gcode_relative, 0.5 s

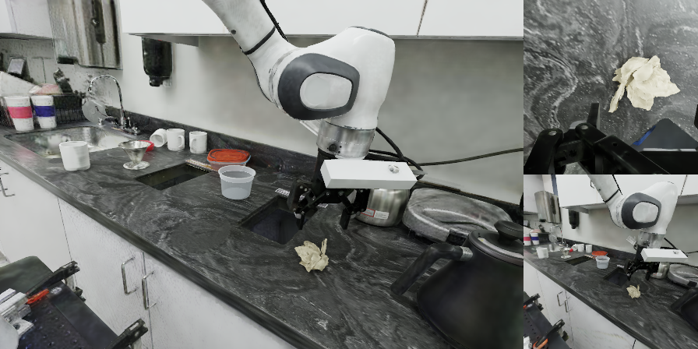R 465 -350 92, 6 6 -100, -65 76 1, 88. Camera 11 -469 369, 80 47 -36, 54 -84 8

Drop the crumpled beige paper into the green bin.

G91 G1 X-5.0 Y3.2 Z-12.9 A-0.1 B0.0 C-14.3 S87.6
